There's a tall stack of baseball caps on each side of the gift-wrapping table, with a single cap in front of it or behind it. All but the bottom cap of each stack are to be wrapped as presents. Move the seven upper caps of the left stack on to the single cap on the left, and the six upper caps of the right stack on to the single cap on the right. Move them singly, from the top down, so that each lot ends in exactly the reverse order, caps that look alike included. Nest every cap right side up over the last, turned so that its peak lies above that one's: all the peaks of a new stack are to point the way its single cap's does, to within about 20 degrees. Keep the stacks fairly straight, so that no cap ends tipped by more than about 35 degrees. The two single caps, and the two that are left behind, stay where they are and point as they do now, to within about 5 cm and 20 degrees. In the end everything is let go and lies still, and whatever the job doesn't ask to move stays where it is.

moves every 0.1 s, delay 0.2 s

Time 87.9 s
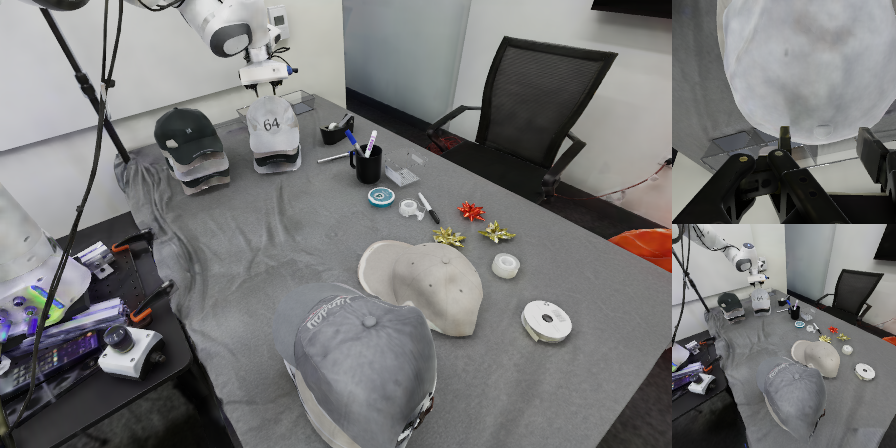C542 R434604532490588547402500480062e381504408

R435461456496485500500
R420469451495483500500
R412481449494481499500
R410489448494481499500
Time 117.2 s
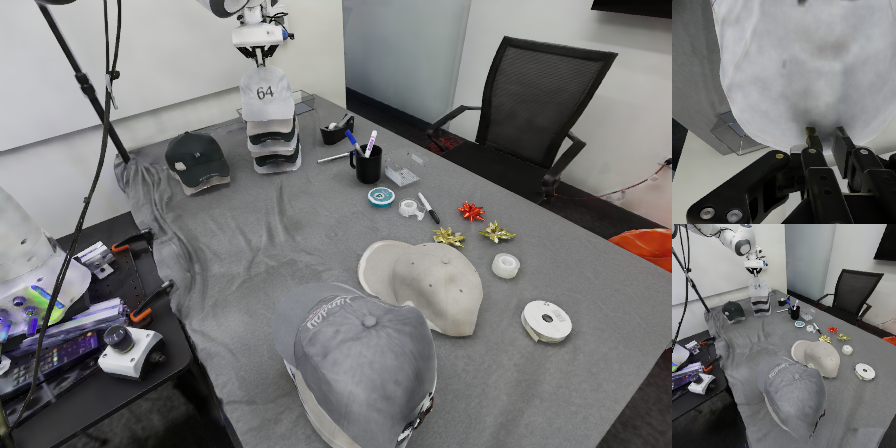C542 R434585535489589544402496483016e383503405

R494503499503498498490
R493498502504498498490
R492495503504497498490
R493493503504497498490
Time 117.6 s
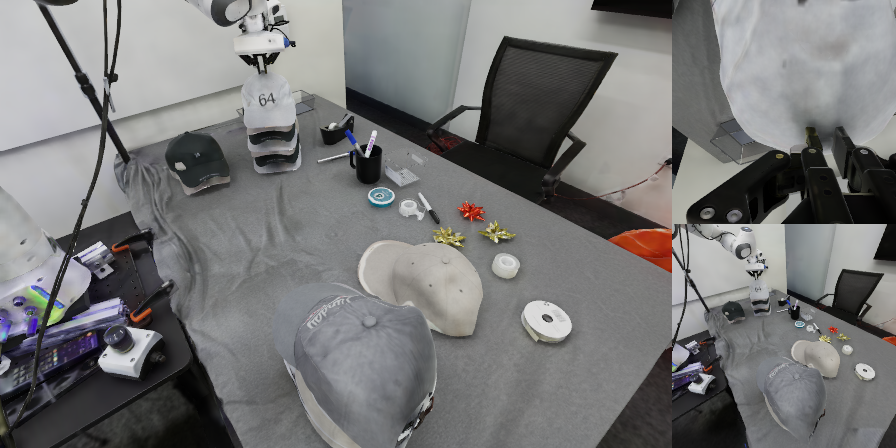C542 R434589533489589544401496483016e383503404

R493493503503498499490
R493493503503498499490
R493493502503498499490
R494494500
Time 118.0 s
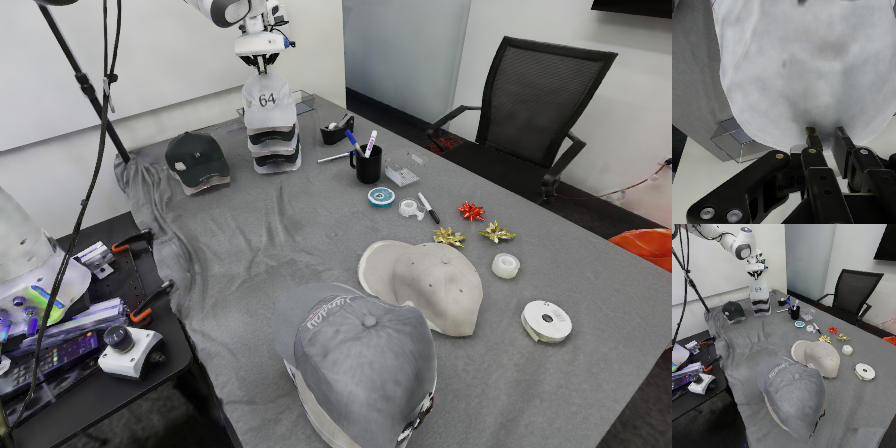C542 R434589534489589545402497482016e383502404

R495495499
R497496499
R498498499
hold
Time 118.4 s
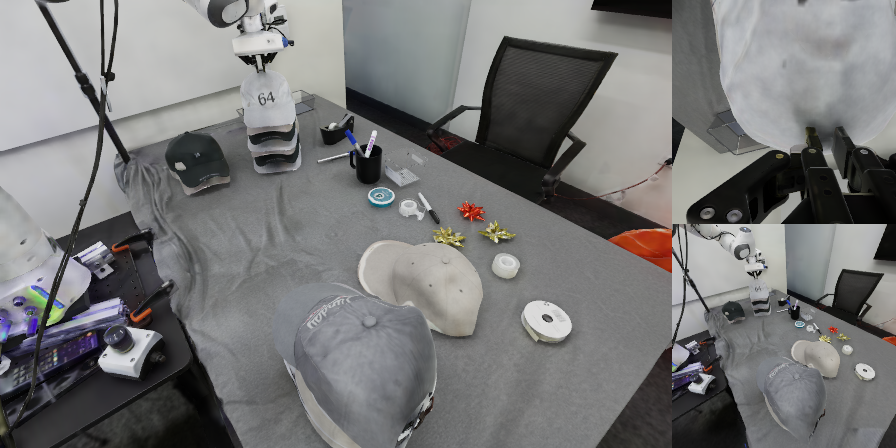C542 R433587534489588547402498481016e383501404

hold
R501502500
R501502501
R502501501
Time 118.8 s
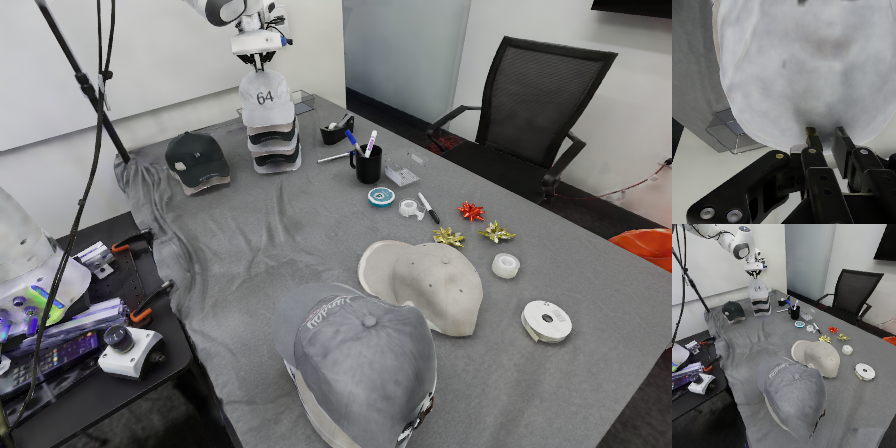C542 R432587534489588546402498481016e382501403

R502501501
R502501501
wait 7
R501500502500500500540
R501499502500500500540
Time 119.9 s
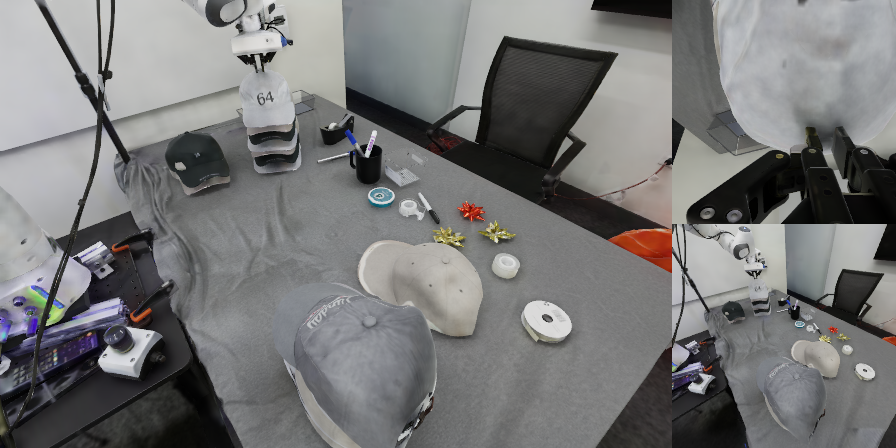C542 R432587534489588546402498481016e382501403

R501498502500500500540
R500498501500500500540
R499485494500500501540
R498472486499500501531
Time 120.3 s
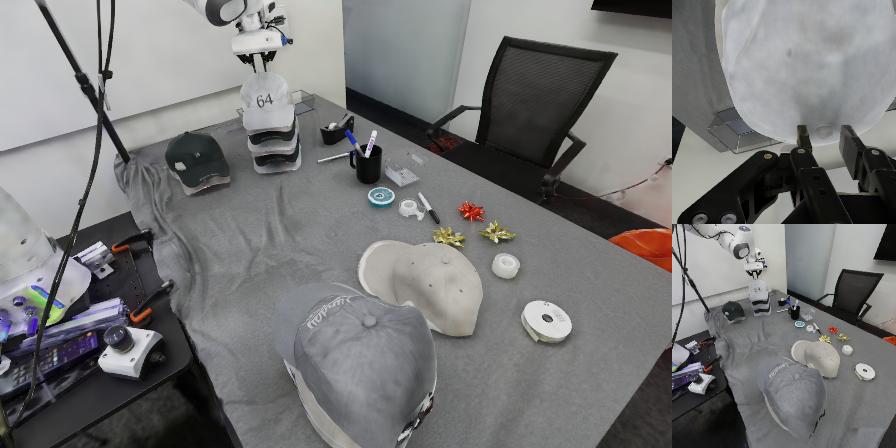C542 R433586534490588547402499481038e382500403

R477466472498497500522
R454464457497493500513
R430476445495489500500
R414489438494486500500
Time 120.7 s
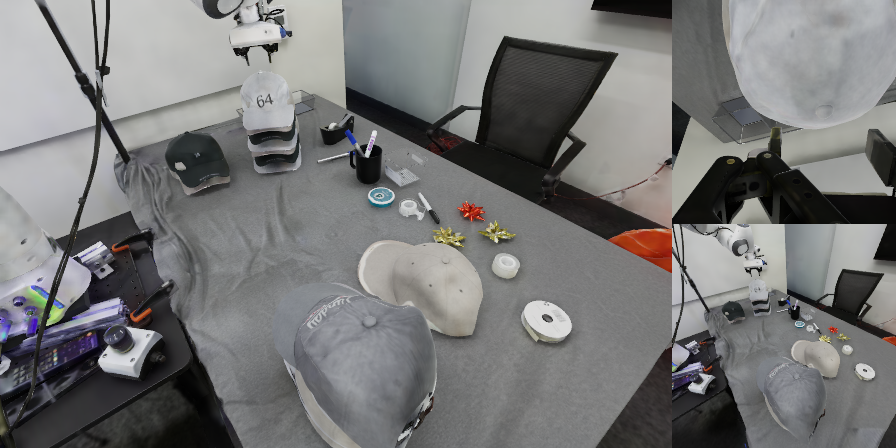C542 R431579533490587548402500480069e379496400

R407504435493485500500
R407513435493485499500
R412524438494485498500
R417532442495485497500
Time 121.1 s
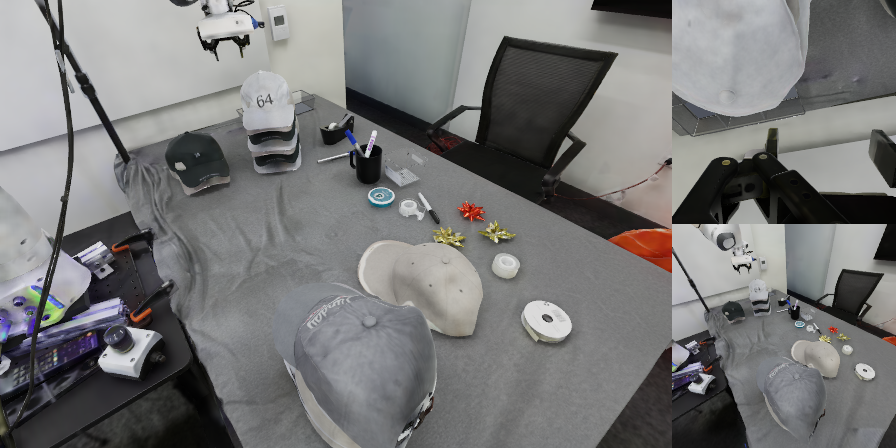C542 R406576522483588543406498467069e369486391

R425545449496485496500
R431555455496485495500
R443568464497485495500
R453576472497485496500
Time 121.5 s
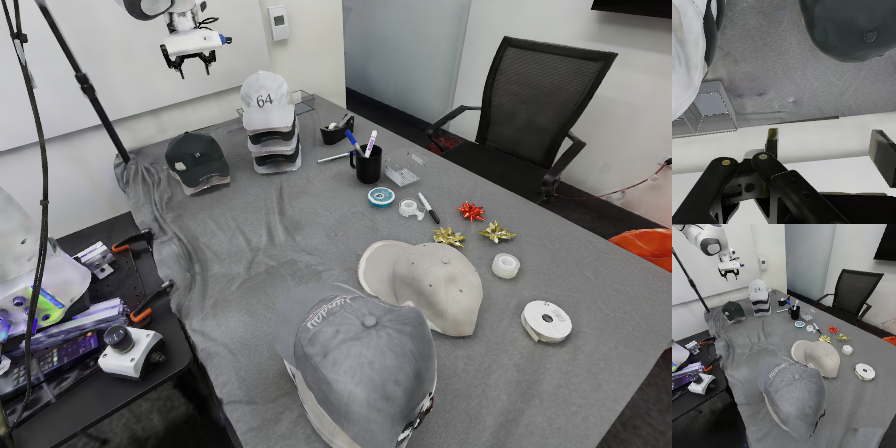C542 R382587510478590537412497453069e361481386

R466577481498488497500
R476576490498491498500
R485565497499494499500
R490554500500496500500
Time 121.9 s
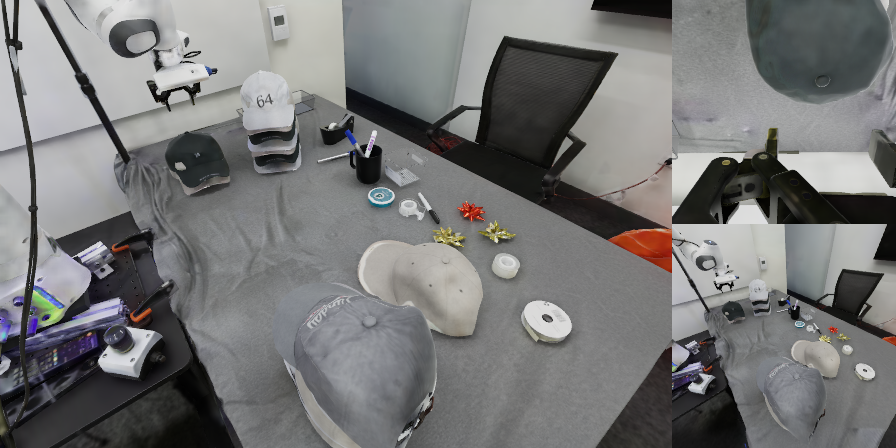C542 R370608503477592531418498443069e361483390

R494540502500497499500
R495529503500497499500
R495516504501497499500
R496507503501497499500
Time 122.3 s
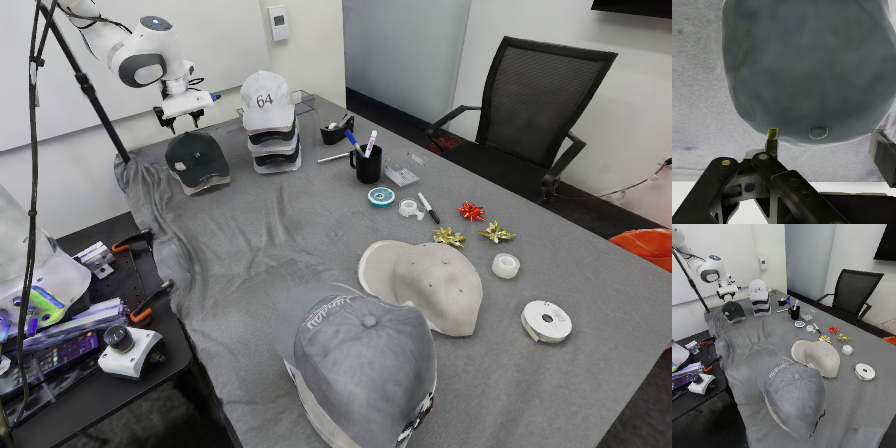C542 R368623503476592530418498442069e366488397

R498501502501497499500
R498499502
R498499501
R497499500
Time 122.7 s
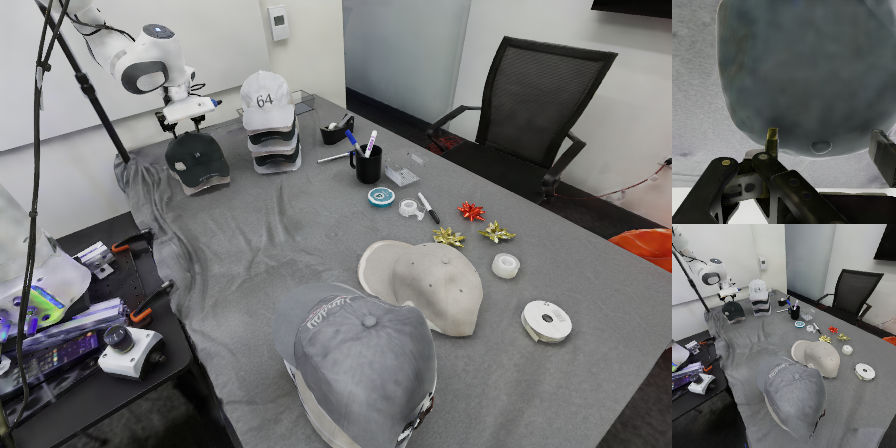C542 R368625504476592531419498442069e367490399

R497500500
R498500500
hold
hold
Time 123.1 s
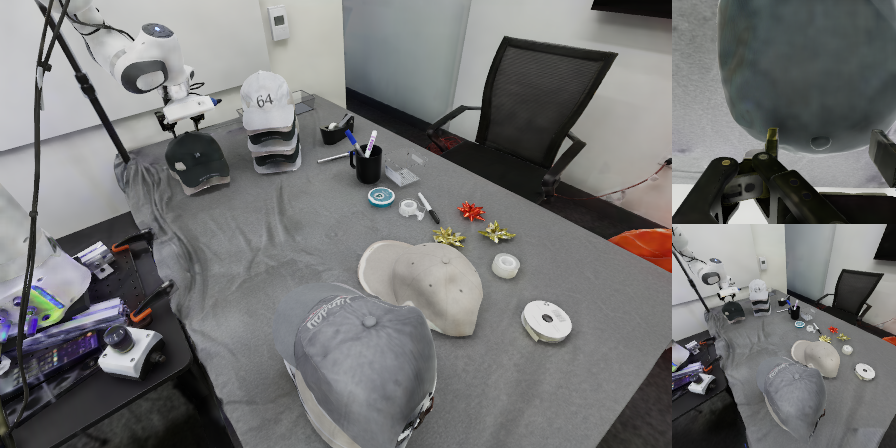C542 R367625504476592530420499440069e367490399

R502501499
R501501499
hold
hold
